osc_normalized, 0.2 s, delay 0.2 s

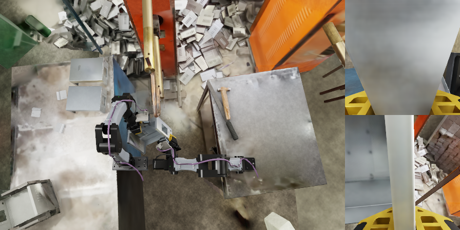R 153 75 53, 93 9 -34, 24 -88 41, 10. L 198 247 57, -45 -34 -83, -86 -9 50, 34. Camera 23 -6 1257, 21 5 -98, 0 -100 -5

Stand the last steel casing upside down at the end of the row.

[0.000, 0.002, 0.004, 0.008, -0.007, 0.000, -0.08, -0.003, 0.001, -0.002, 0.003, 0.011, -0.016, 1.00]
